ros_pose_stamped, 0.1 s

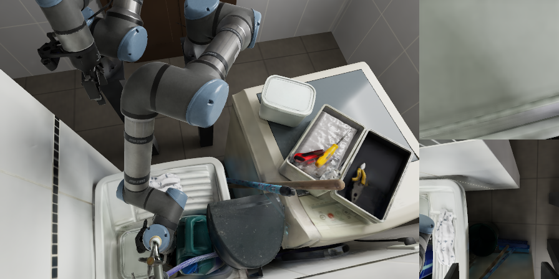R 252 -146 464, 25 0 -97, -97 0 -25, 87. L 692 -59 23, 4 1 -100, -96 28 -4, 47. Camera 738 87 1122, -39 7 -92, 19 98 0
right_pose: {position: {x: 0.2516, y: -0.1464, z: 0.4635}, orientation: {x: -0.700, y: 0.702, z: -0.090, w: 0.092}}
right_gripper: {position: 0.0869}
left_pose: {position: {x: 0.6919, y: -0.0585, z: 0.0229}, orientation: {x: -0.598, y: 0.801, z: -0.009, w: 0.018}}
left_gripper: {position: 0.0467}

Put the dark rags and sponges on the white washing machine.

right_pose: {position: {x: 0.2516, y: -0.1465, z: 0.4637}, orientation: {x: -0.700, y: 0.702, z: -0.090, w: 0.092}}
right_gripper: {position: 0.0872}
left_pose: {position: {x: 0.6887, y: -0.0571, z: 0.0296}, orientation: {x: -0.598, y: 0.801, z: -0.007, w: 0.015}}
left_gripper: {position: 0.0067}
